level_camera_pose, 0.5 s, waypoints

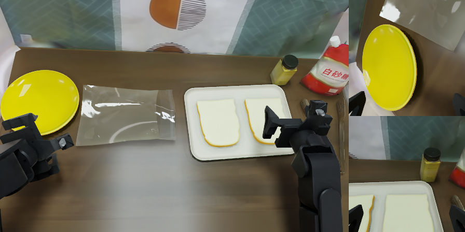R 327 619 317, -5 36 93, 100 0 5, 99. L -257 671 248, 4 73 68, 35 63 -69, 99. Camera 760, 7 90 43, 100 -8 0
R582655329495536593600500505099 L436668312504573568535563431099

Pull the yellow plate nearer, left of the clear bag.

L434667313503573568535563431099
